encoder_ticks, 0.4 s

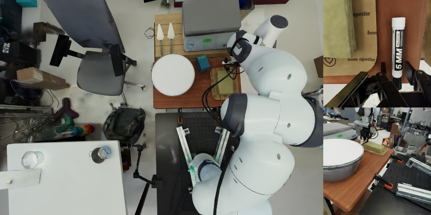R joints -4 52 -18 -85 18 134 59, 671 -224 20, -1 0 -100, 100 5 -1, 34. Camera 298 204 844, 8 8 -99, 0 -100 -8
2002,2635,1846,1082,2252,3569,2722,34

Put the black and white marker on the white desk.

1999,2644,1850,1089,2255,3575,2720,34
